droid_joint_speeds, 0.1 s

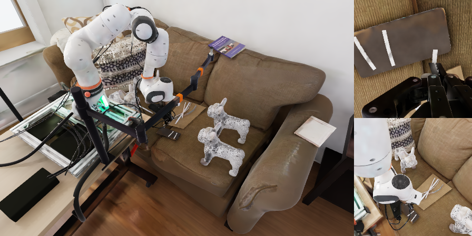R joints -44 57 -4 -133 -15 190 -20, 272 -292 80, -4 0 -100, 22 98 -1, 5. Camera -531 -898 1138, 59 38 -71, 55 -84 0

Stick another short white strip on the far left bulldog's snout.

[-0.54, -0.17, 0.60, 0.11, -0.05, -0.58, -0.07, 1.00]
